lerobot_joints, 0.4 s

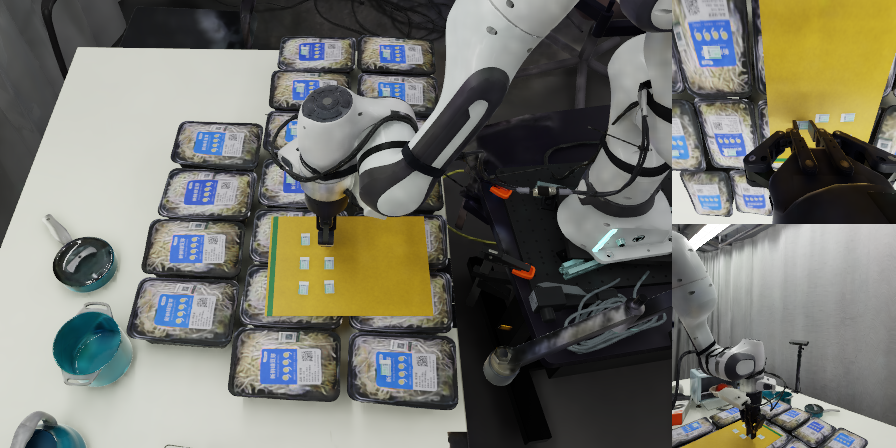R joints 16 16 -6 -132 3 150 6, 525 88 106, 1 0 -100, -2 100 0, 24. Camera 485 667 1036, 2 -54 -84, -100 -4 0
{"j1.pos": 16.1, "j2.pos": 16.5, "j3.pos": -6.3, "j4.pos": -131.8, "j5.pos": 3.1, "j6.pos": 149.8, "j7.pos": 6.5, "grip.pos": 27}

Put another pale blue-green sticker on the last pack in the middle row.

{"j1.pos": 23.0, "j2.pos": 21.6, "j3.pos": -3.9, "j4.pos": -118.7, "j5.pos": 1.0, "j6.pos": 141.3, "j7.pos": 18.2, "grip.pos": 1}
